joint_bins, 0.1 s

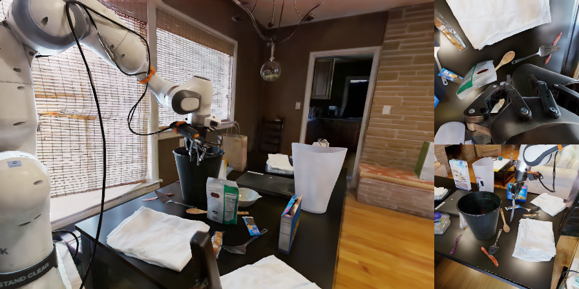R joints 5 0 -2 -123 16 129 -9, 566 74 279, 10 21 -97, -7 98 21, 42. Camera 6 -610 534, 69 69 -20, 71 -70 3

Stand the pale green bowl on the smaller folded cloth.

124 143 127 145 133 124 125 120
